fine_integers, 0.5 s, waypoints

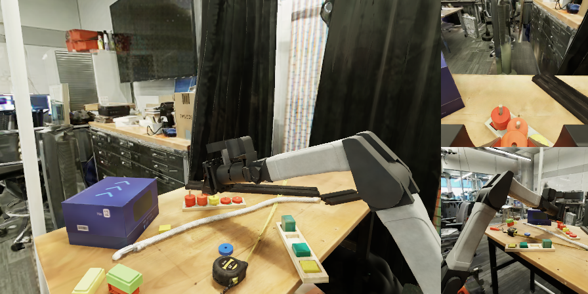R 630 19 78, 95 3 -31, 3 -100 -1, 32. Camera 67 476 393, 72 -66 -23, -68 -73 -2
63021,1892,7820,-25308,-290,-18269,3226

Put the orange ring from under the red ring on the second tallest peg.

63180,1474,8020,-25298,-82,-18296,1958
